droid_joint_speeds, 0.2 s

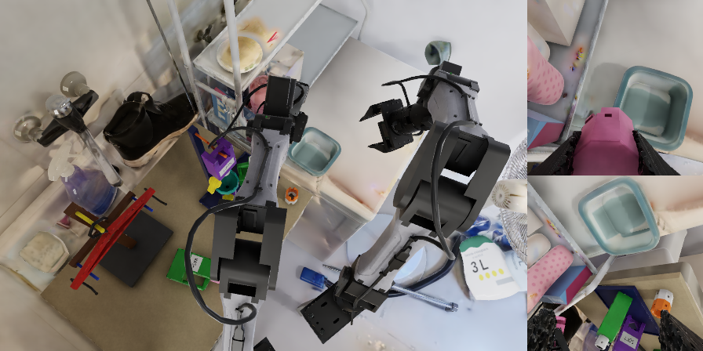R joints -60 111 83 -58 -31 43, 265 -423 262, 46 22 -86, -88 25 -41, 65. L joints -45 134 109 -26 8 9, 411 -291 249, 34 -53 -78, -84 -55 1, 32. Camera 71 30 987, 32 -23 -92, -58 -81 0

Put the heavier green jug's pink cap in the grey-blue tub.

[-0.04, 0.00, 0.07, -0.02, 0.05, -0.06, 0.30, -0.10, 0.30, 0.15, 0.15, 0.05, 0.08, 1.00]
